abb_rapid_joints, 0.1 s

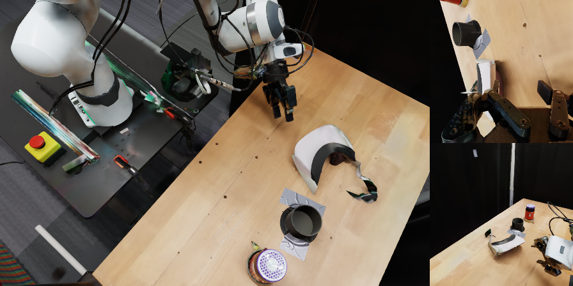R joints 30 23 20 -131 -84 126 51, 444 314 83, 66 -33 -68, -63 27 -73, 67. Camera 581 -147 785, -30 33 -90, 74 67 0
MoveAbsJ [30.2,23.4,19.7,-130.8,-83.7,126.4,51.3], vmax, fine, tool0;
g_MoveTo 66.9;

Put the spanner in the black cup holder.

MoveAbsJ [26.9,16.5,21.7,-138.7,-74.4,132.8,45.7], vmax, fine, tool0;
g_MoveTo 65.7;
